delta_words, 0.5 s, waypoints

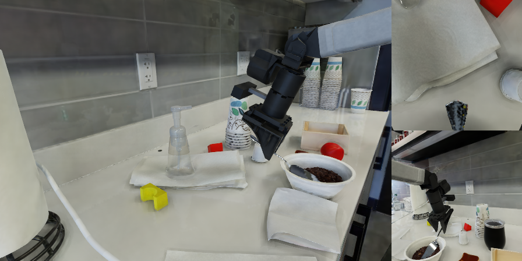R 182 236 532, -32 92 21, 55 0 83, 46. Camera 310, -1 31 95, 100 4 0

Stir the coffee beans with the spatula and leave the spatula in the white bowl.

R left 2 down 2 away 4 tipaway 1 cw 1 close 1
